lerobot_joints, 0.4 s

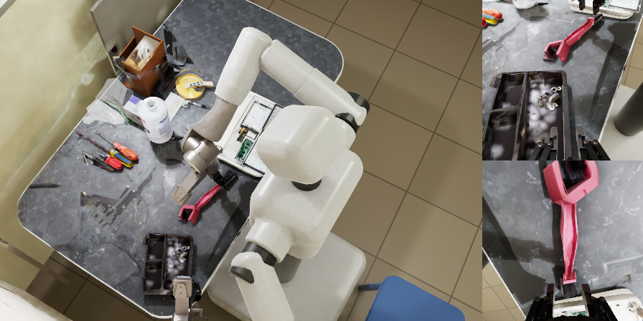R joints 106 2 -125 -100 126 61 -17, 272 -10 72, -8 -14 -99, 97 -24 -5, 36. L joints 73 34 -42 -118 -21 -14 -62, 175 299 75, 43 -70 -56, -86 -50 -4, 24. Camera -115 461 1649, 21 -33 -92, -84 -54 0
{"right_j1.pos": 105.9, "right_j2.pos": 2.4, "right_j3.pos": -124.8, "right_j4.pos": -100.2, "right_j5.pos": 125.5, "right_j6.pos": 61.3, "right_j7.pos": -16.7, "right_grip.pos": 51, "left_j1.pos": 72.9, "left_j2.pos": 33.8, "left_j3.pos": -41.9, "left_j4.pos": -118.3, "left_j5.pos": -21.3, "left_j6.pos": -14.1, "left_j7.pos": -61.8, "left_grip.pos": 34}

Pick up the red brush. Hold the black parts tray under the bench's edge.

{"right_j1.pos": 111.4, "right_j2.pos": 2.1, "right_j3.pos": -124.3, "right_j4.pos": -101.2, "right_j5.pos": 127.0, "right_j6.pos": 61.8, "right_j7.pos": -13.6, "right_grip.pos": 51, "left_j1.pos": 76.1, "left_j2.pos": 32.7, "left_j3.pos": -47.7, "left_j4.pos": -120.8, "left_j5.pos": -24.5, "left_j6.pos": -13.2, "left_j7.pos": -64.4, "left_grip.pos": 35}
